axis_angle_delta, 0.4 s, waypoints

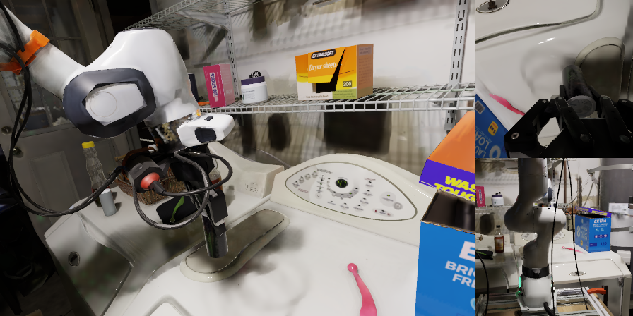R 434 -88 148, 17 -3 -99, 17 99 0, 41. Camera 202 -486 412, 58 76 -29, 76 -64 -13

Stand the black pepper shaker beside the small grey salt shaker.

position: -0.1 0.3 0.0; rotation: -0.04 -0.41 0.91 0.2; gripper: 0.2
